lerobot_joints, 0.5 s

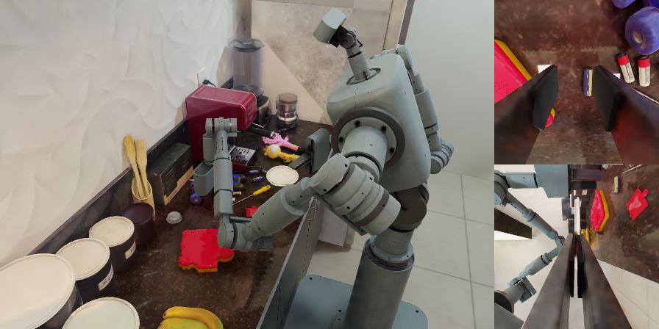R joints 89 -95 -72 -114 90 83 -5, 241 -123 160, 42 90 -8, -3 -7 -100, 2. L joints -152 -101 145 -90 -22 116 -59, 475 78 75, 4 0 -100, -7 -100 0, 37. Camera -27 995 948, 31 -77 -56, -93 -37 0
{"right_j1.pos": 89.4, "right_j2.pos": -95.5, "right_j3.pos": -72.3, "right_j4.pos": -114.3, "right_j5.pos": 90.1, "right_j6.pos": 83.1, "right_j7.pos": -5.0, "right_grip.pos": 2, "left_j1.pos": -151.9, "left_j2.pos": -100.9, "left_j3.pos": 145.1, "left_j4.pos": -90.3, "left_j5.pos": -21.8, "left_j6.pos": 115.6, "left_j7.pos": -59.3, "left_grip.pos": 42}

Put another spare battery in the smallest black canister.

{"right_j1.pos": 89.4, "right_j2.pos": -95.5, "right_j3.pos": -72.3, "right_j4.pos": -114.3, "right_j5.pos": 90.1, "right_j6.pos": 83.1, "right_j7.pos": -5.0, "right_grip.pos": 0, "left_j1.pos": -150.8, "left_j2.pos": -101.5, "left_j3.pos": 148.6, "left_j4.pos": -91.1, "left_j5.pos": -23.9, "left_j6.pos": 116.3, "left_j7.pos": -65.2, "left_grip.pos": 41}
